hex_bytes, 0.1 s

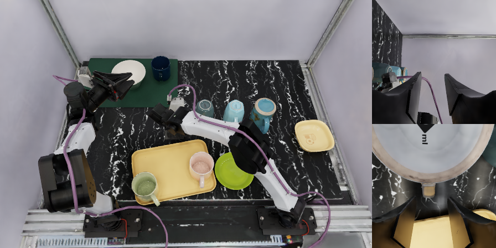R -30 928 499, 3 84 54, 100 -6 3, 47. L -196 672 575, 57 1 82, -1 -100 2, 34. Camera 958, 0 86 51, 100 0 0

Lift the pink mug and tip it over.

7C08516F87F77D183499D8008008008008008009B4
